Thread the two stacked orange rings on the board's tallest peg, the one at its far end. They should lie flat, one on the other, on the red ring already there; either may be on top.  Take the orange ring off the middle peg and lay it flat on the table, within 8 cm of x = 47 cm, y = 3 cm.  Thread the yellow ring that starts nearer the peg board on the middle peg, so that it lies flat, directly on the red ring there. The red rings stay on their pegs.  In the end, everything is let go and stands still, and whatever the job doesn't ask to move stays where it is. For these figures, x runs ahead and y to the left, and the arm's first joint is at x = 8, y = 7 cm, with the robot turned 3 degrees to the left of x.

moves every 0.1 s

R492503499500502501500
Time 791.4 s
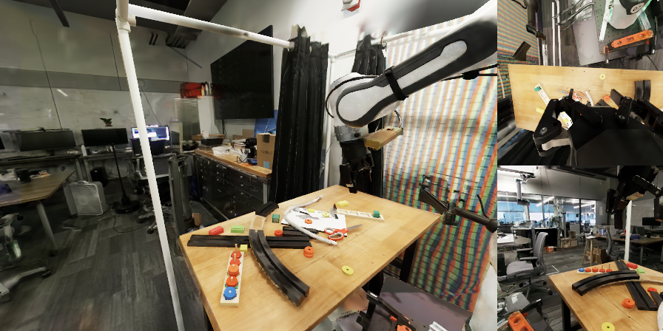C514 R592561398528596498419522445084e623469293

R485506498501505502500
R471512497501507503500
R459517496502509504500
R456519496502508504500
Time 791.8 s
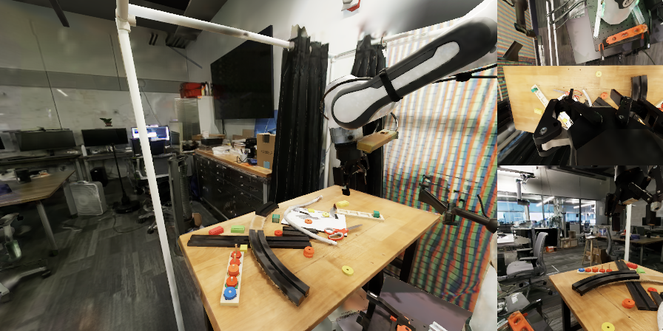C514 R585563397525597498416521450084e622468295

R454521496501508503500
R454522495501509503500
R453522496501509504500
R461517497501508503500
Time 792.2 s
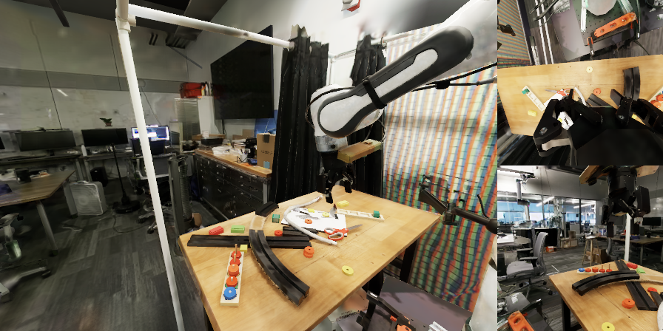C514 R572569396522597497412519456084e618467300

R460516498501508503475
R458516498502508503475
R453517498502509504477
R459514498501508503486
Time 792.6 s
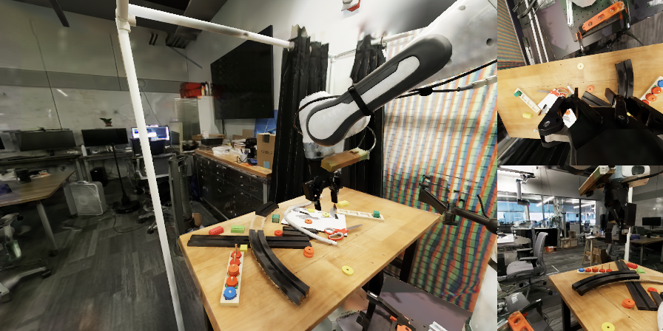C514 R561574395520598497409517462061e614466304

R458515498501508504495
R457516498501509504500
R453518498501510504500
R460515498501509503500
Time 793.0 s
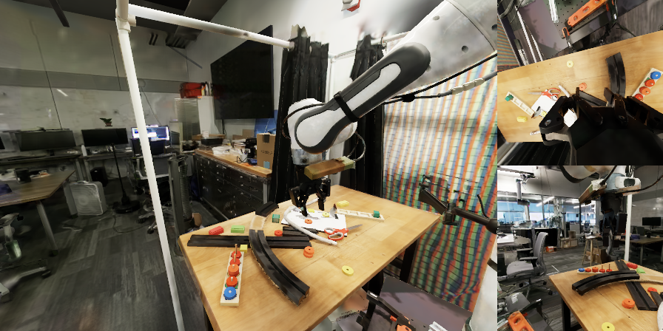C514 R550579394516599497406515469059e610466309

R458516497501509503500
R456517498501509504500
R451518497501510504500
R459515497500508504500
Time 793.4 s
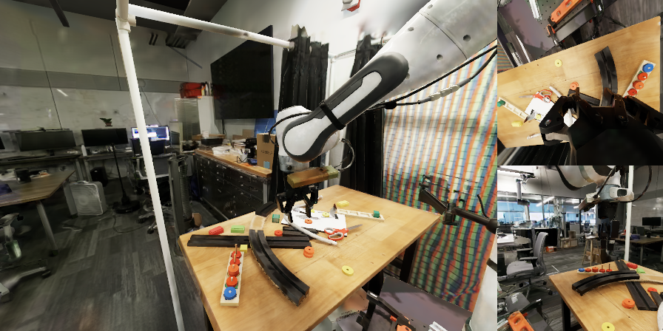C514 R539584392513599498404512476059e605466314

R457516497500508504500
R456517498500509504500
R452518497501510504500
R458516497500508503500
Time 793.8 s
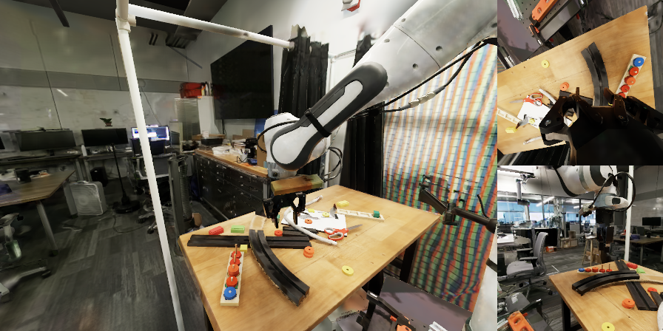C514 R528589392510600498402509483059e599467320

R457517496500508503500
R455517497500508504500
R451518497501509504500
R459516497500508504500
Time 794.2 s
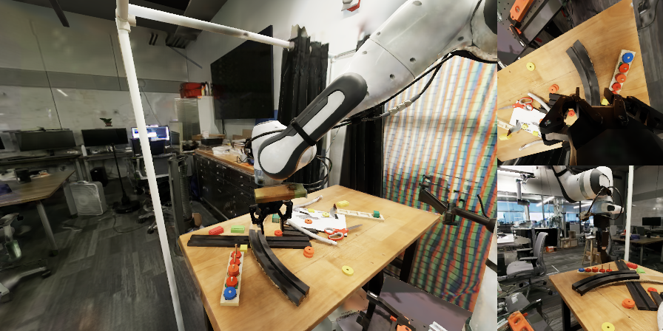C514 R516594390507600499401506489059e593469325

R458518497500508503500
R457519498500508503500
R453521498501508503500
R460518498501507502500
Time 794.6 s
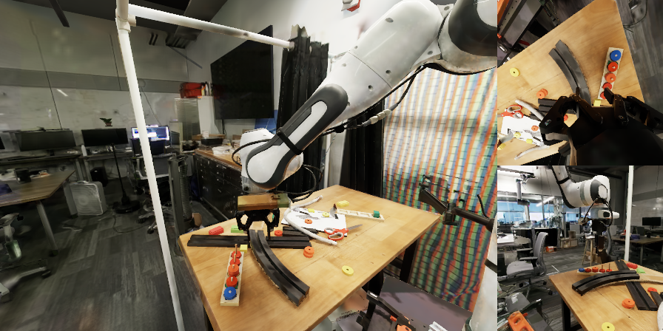C514 R505599389503600498400503496059e587472331

R461522499501506502500
R462524500501506502500
R464524501502506502500
R470521501502505502500
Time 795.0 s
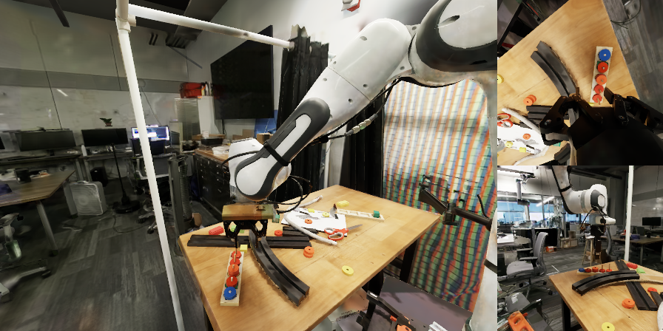C514 R495605388501600499400501501059e580476336

R475519501501504501500
R480517502501503501500
R483515502
R485513502
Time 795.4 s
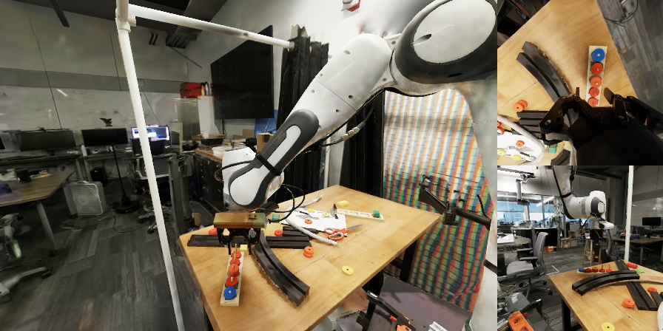C514 R490610387500600498400500503059e576479339

R487511502
R489508502
R491507503
R492507503
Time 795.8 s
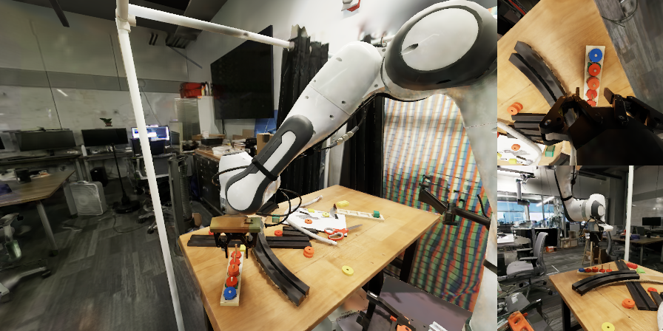C514 R488613387500600498400500503059e573481341

R493508503
R493508502
R494505502
R496503503
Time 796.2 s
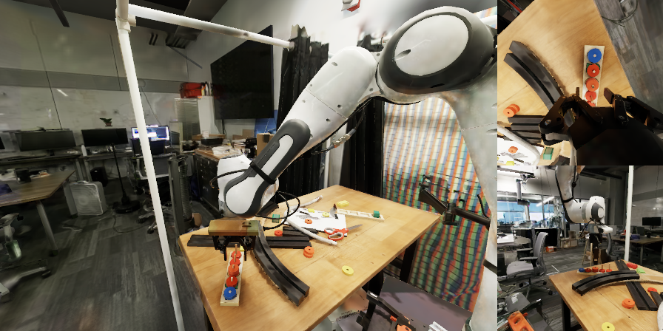C514 R486615387500600498400500503059e572482341

R497501503
R498500504
R498499503
R498499503
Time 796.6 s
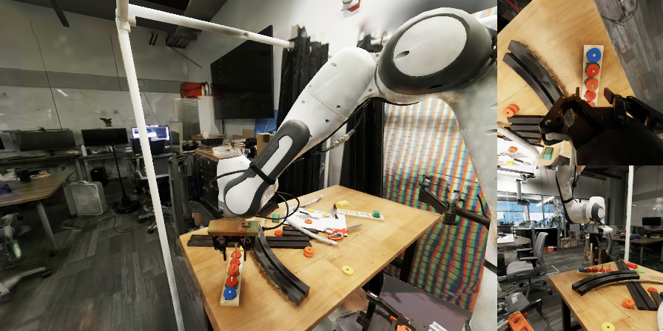C514 R486616387500600499400500503059e572482342

R498500503
R499500502
hold
hold
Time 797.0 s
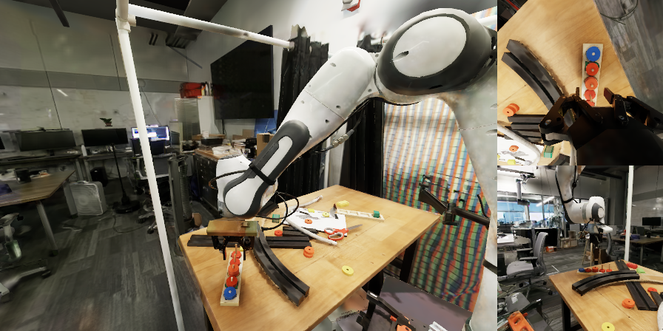C514 R486616388500600500400500504059e571482341

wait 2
R498503499
R496506498
R495512498
R495516498
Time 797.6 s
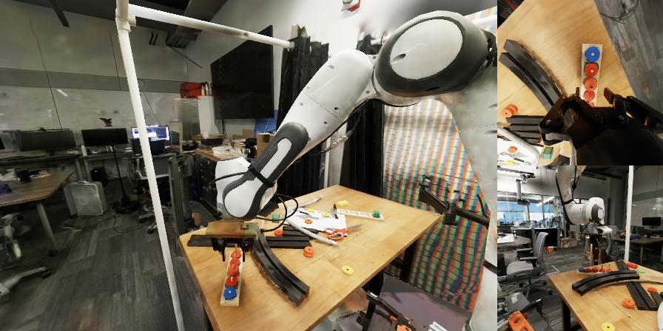C514 R485617387500600500400500504059e570483342

R496516498
R497516499
R498513500
R499511501
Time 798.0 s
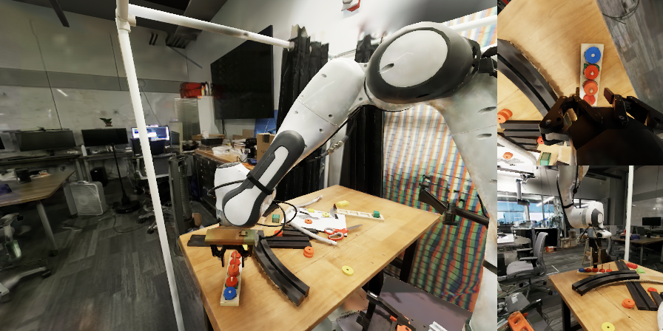C514 R484622387500600500400500504059e568485343

R499510501
R499507501
R499506500
R499505500
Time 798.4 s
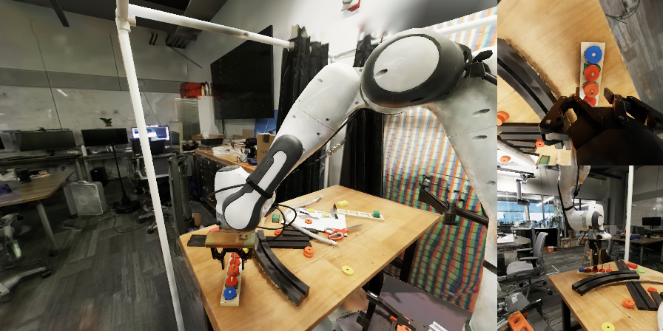C514 R484624387500600500400500504059e567487344

R500503500
hold
hold
hold
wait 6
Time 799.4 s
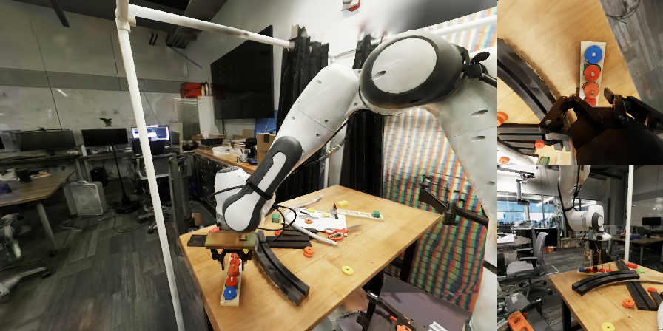C514 R484625387500600500400500504059e567487344

R501500500500501500460
R501500500500501500460
R501500500500500500460
R500500499500500500460
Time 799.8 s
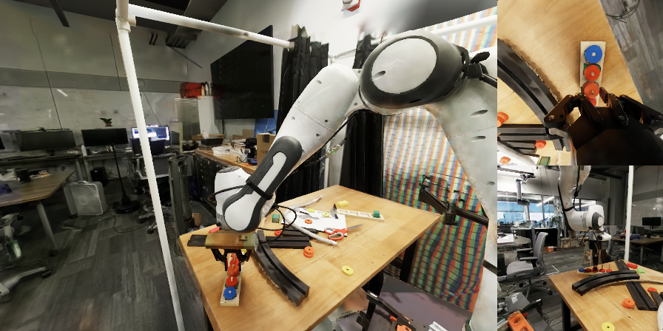C514 R484625387500600500400500505038e567487345

R500500499500500500462
R500500499500500500464
R501500499500500500464
R502496499500500500464
R504491498
R504485498
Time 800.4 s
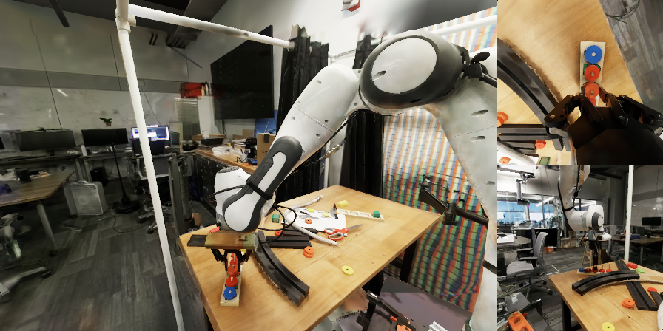C514 R484625387500600500400500505037e567487344

R504479498
R504466497
R506456496
R522451496
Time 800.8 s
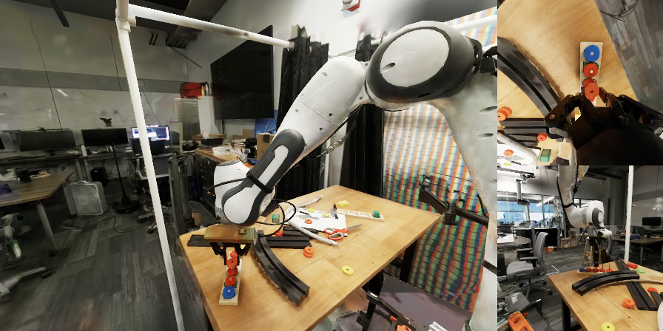C514 R483618389499600502400499505037e569484342

R537449496
R552464495
R562479495497499499490
R566491495497498499490
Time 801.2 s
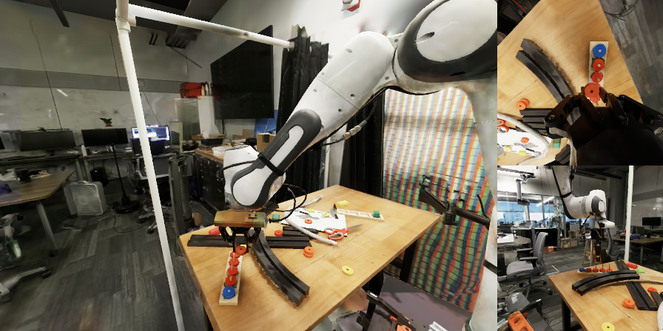C514 R491609390500600502400499506037e576478338

R553497493498498499490
R549499494
R548499495
R552499496498498502490
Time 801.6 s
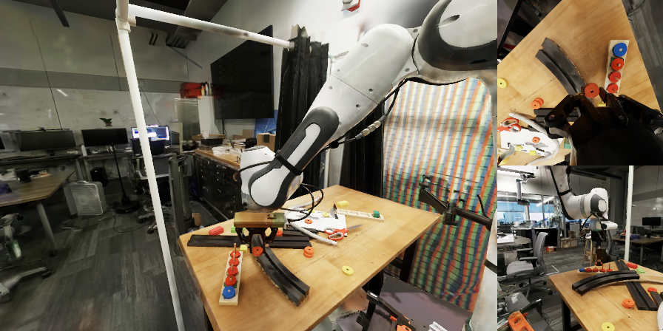C514 R505610390502600501400502507037e582474335

R544497497498498502490
R546496498499498502490
R548496498499498502490
R552497498499498502490
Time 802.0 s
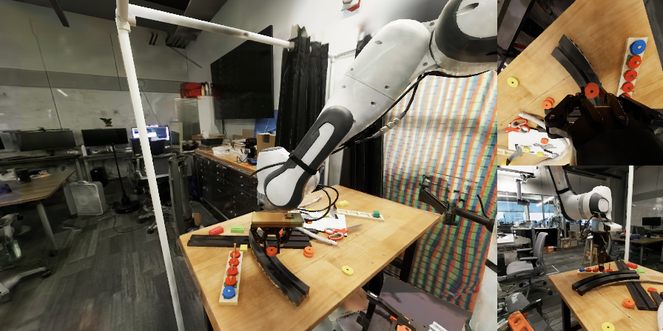C514 R519612391502600500400502507037e588472332

R544497497
R545497498
R546497498500498502490
R551498498500498502490
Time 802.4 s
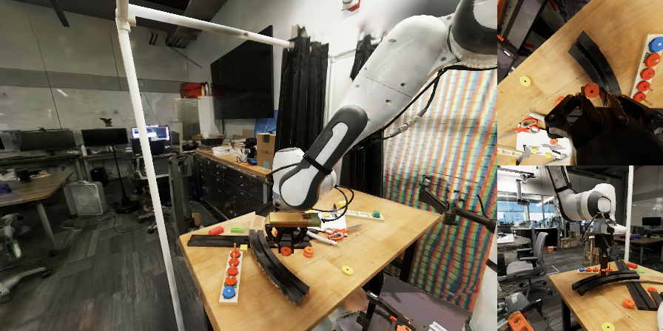C514 R531613392502600500400502507037e592470330

R543497498
R544499498
R544501498500497502490
R547504498500497502490
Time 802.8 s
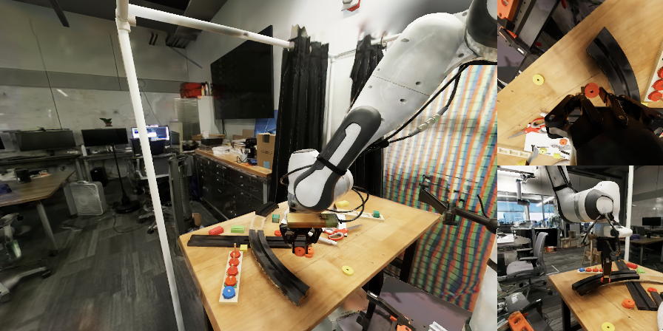C514 R543614393501600500400501507037e596469328

R545513499
R539519498
R530520498
R520522497
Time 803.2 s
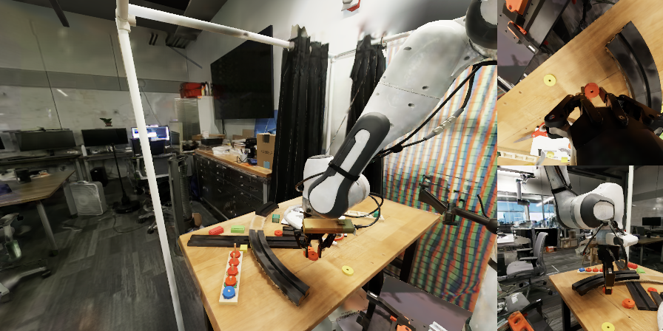C514 R553619393501600501400501506037e598469329

R512522499
R508521500
R506519501
R505517501
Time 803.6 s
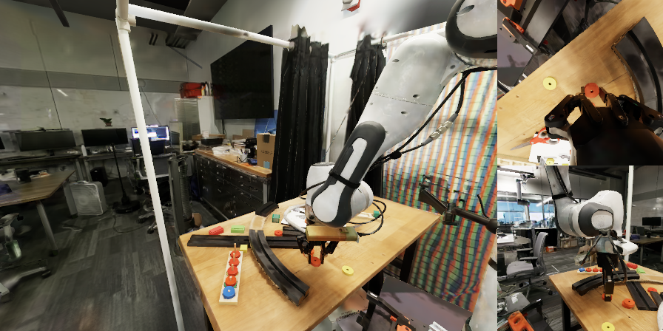C514 R555625392500600501400500506037e596470332

R505514501
R504513502
R504510502
R504510503
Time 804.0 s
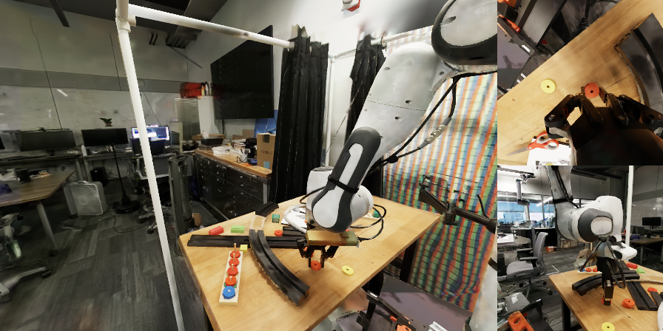C514 R555628392500600500400500506037e594471335

R504509503
R503507503
R503505503
R503503504
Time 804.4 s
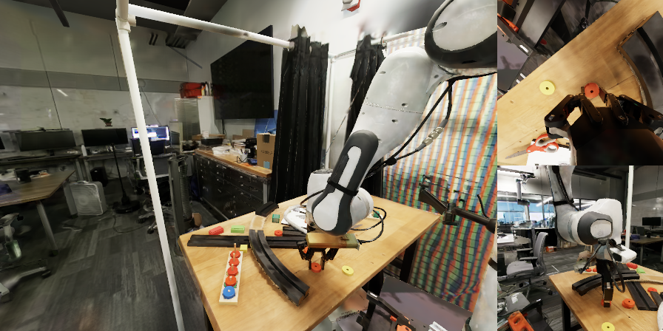C514 R555629392500600500400500506037e593472337

R503502504
R503501504
R502501503
R501501502
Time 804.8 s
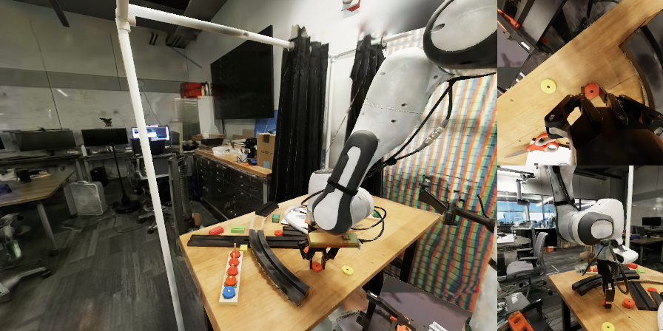C514 R556630392500600500400500505037e593472337

hold
R498501500
R497500499
R498500499
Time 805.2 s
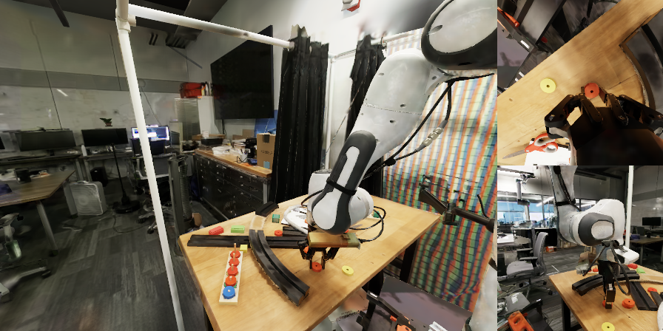C514 R556630393500600500400500504037e593472338

hold
hold
hold
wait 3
R500499499500501500523
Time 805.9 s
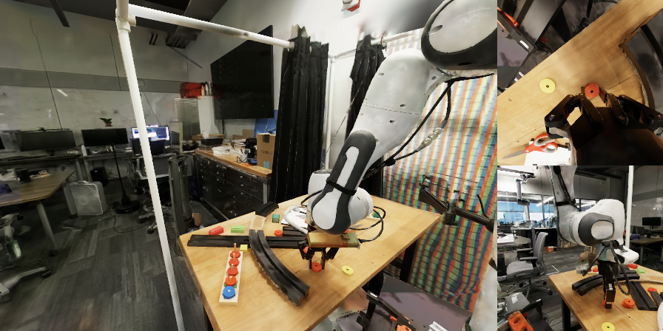C514 R556630393500600500400500504037e593472338

R500499499500501500523
R501498499500501500523
R501497498500501500516
R502490498500501500508
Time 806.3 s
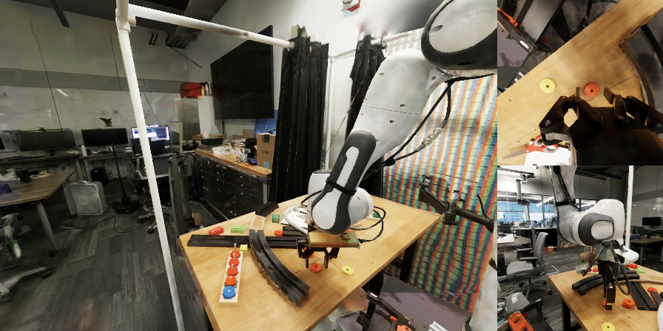C514 R556630393500600500400500504059e593472338

R503483498
R518479495
R532477492
R536479490
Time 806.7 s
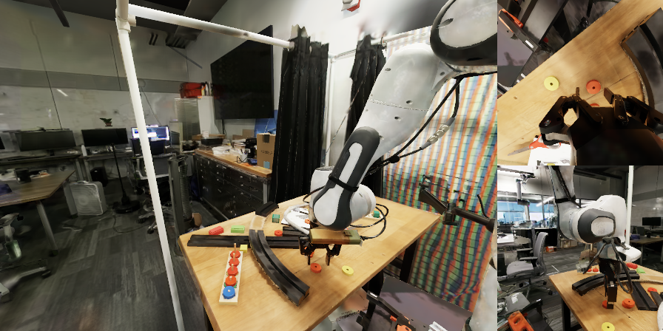C514 R559627394499600500400499506059e595471335

R544484486
R545487485
R543491484
R535492486
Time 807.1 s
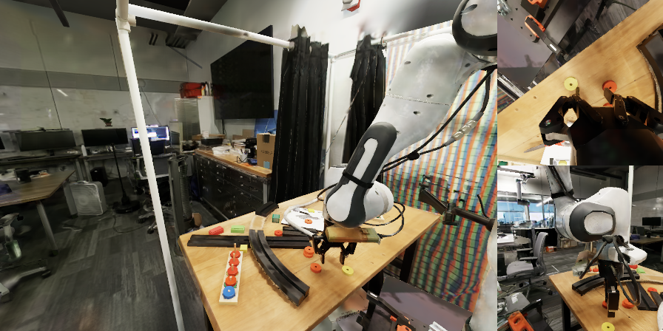C514 R571625391500600500400500506059e600469331

R529494488
R523495490
R521497491
R518497493
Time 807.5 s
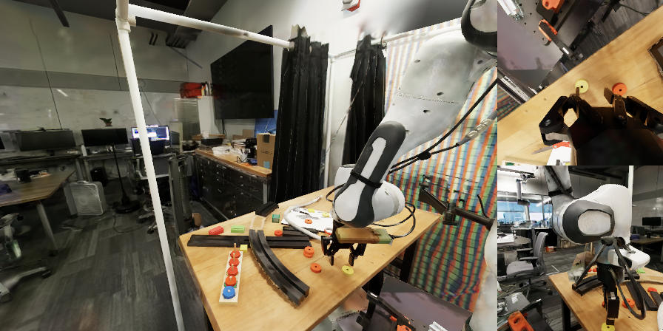C514 R577626390500600499400500506059e603468329

R516497493
R513497494
R510498495
R509500495
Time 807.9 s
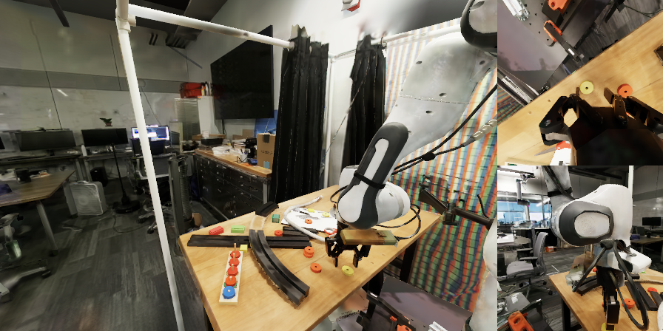C514 R580626389500600499400500506059e603468329

R508503496
R507502496
R506502496
R505501497
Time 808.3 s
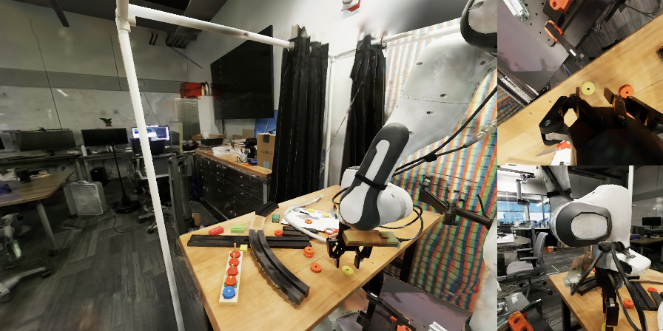C514 R580627389500600500400500506059e603468329

R505501497
R504501498
R504501498
R504501498
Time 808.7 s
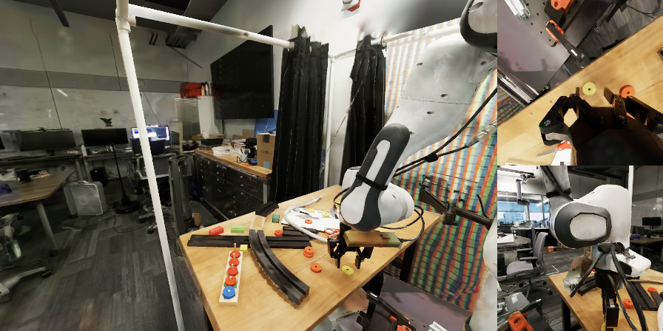C514 R581627388500600500400500506059e603468329

R502500498
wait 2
R498499500
R498499500
R498499500
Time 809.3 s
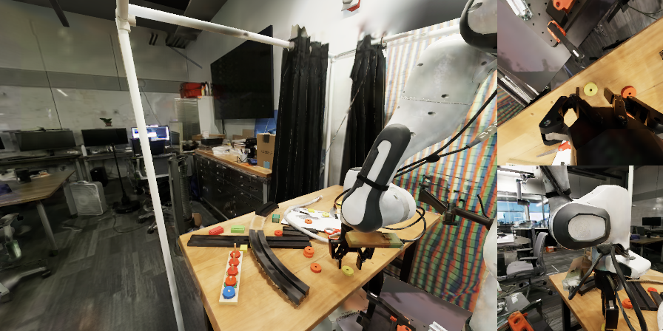C514 R582627388500600500400500505059e604468329

hold
hold
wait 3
R500502501
R500505502
